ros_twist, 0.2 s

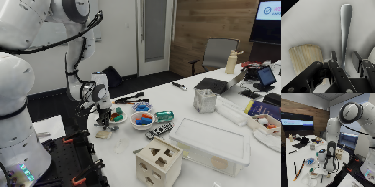R 362 293 15, -1 -1 -100, 77 64 -2, 33. Camera 136 -521 646, 45 77 -45, 86 -51 -1

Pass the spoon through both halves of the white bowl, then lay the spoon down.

twist: {linear: {x: 0.005, y: 0.006, z: 0.000}, angular: {x: 0.00, y: 0.00, z: 0.00}}
gripper: {position: 0.030}
